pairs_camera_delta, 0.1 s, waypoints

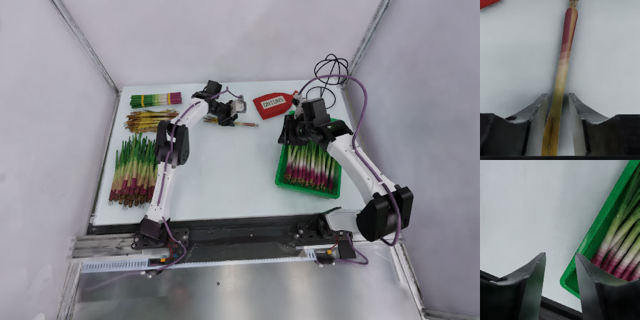R 164 -74 902, -39 -13 91, 92 -3 39, 34. L -31 -179 1145, 70 19 68, 5 95 -32, 26. Camera 963, -1 -45 -89

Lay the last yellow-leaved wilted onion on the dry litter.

R: position x=+0 y=+0 z=+0 rotation rx=-0.5 ry=-0.3 rz=+0.0 | L: position x=+2 y=+3 z=+4 rotation rx=-0.1 ry=-0.1 rz=-0.1 grip=-1
